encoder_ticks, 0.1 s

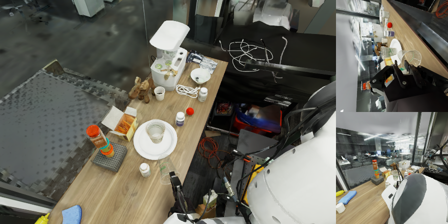R joints 35 22 15 -134 -75 101 63, 447 181 106, 59 -72 -38, -24 29 -93, 26. Camera 387 364 835, 23 -52 -82, -91 -41 0
2447,2296,2215,520,1196,3202,2768,26

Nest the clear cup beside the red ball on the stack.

2436,2302,2199,514,1163,3231,2775,26
